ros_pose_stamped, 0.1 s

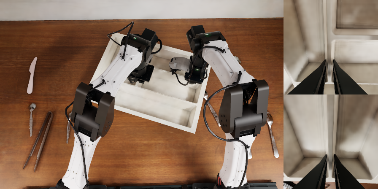R 416 -178 61, -5 0 -100, 95 -32 -5, 17. L 421 30 58, 2 -1 -100, -32 -95 1, 17. Camera 30 35 886, 37 -2 -93, -2 -100 1
right_pose: {position: {x: 0.4157, y: -0.1780, z: 0.0608}, orientation: {x: -0.812, y: -0.583, z: 0.020, w: 0.014}}
right_gripper: {position: 0.0166}
left_pose: {position: {x: 0.4211, y: 0.0305, z: 0.0582}, orientation: {x: 0.986, y: -0.164, z: 0.010, w: 0.006}}
left_gripper: {position: 0.0167}

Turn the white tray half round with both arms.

right_pose: {position: {x: 0.3707, y: -0.1639, z: 0.0881}, orientation: {x: -0.887, y: -0.462, z: -0.009, w: 0.002}}
right_gripper: {position: 0.0000}
left_pose: {position: {x: 0.4340, y: 0.0323, z: 0.0766}, orientation: {x: 0.952, y: -0.303, z: 0.031, w: 0.009}}
left_gripper: {position: 0.0000}
